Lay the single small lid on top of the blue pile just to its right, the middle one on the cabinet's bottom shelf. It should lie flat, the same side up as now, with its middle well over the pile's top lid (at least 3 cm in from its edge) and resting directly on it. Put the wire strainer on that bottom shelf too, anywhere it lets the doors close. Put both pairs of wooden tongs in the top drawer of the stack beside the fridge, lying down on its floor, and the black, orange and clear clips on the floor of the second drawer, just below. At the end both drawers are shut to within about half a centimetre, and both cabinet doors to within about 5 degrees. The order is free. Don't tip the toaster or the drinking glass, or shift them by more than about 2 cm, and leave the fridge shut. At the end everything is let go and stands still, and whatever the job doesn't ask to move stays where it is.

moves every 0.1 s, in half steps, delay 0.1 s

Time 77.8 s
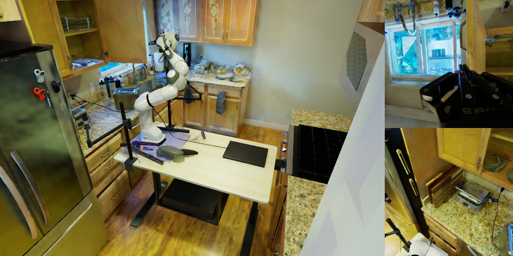C530 R394606827421526555442495419000e467652692

R519482539507504495500
R519484537507504495500
R519484535507504495500
R519484535507506495500
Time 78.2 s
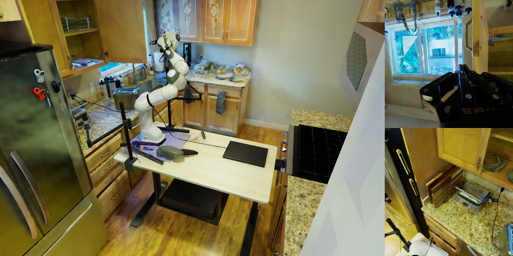C530 R396606831421526555442495419000e467652694

R516484532507506495500
R513482526507504493500
R512482524509504492500
R510482521509504492500
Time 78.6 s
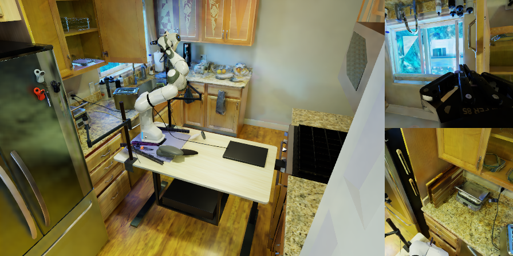C530 R397606832421525556441495419000e467652696

R510482521507504493500
R509482519507504495500
R509484517505504495500
R504488511
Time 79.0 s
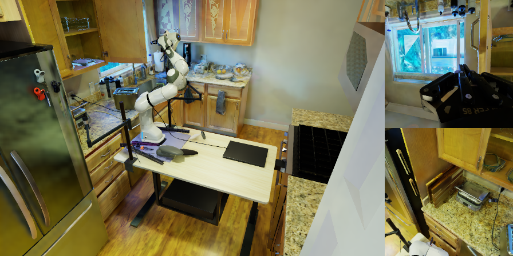C530 R397605834422526557441498420000e466651696

R501494508
R501498504
hold
hold
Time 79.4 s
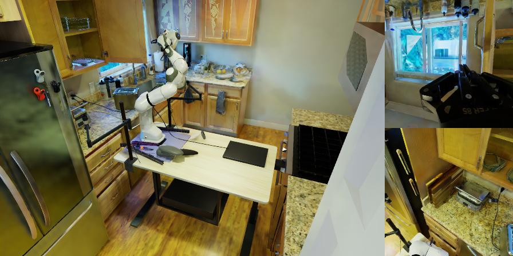C530 R398604835424527559439500421000e465649696

R499498496
R499498496
R499498496
R499500496
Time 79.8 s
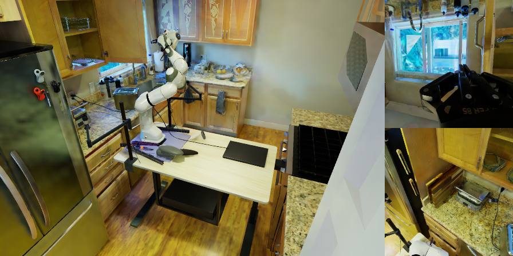C530 R398604835423526558439500420000e465649696

R499500496
R499500496
R499500496
R499500496
R499500496
R499500496
R499500496
R499500496
R497500496
R497500496
R497502496
R497500496
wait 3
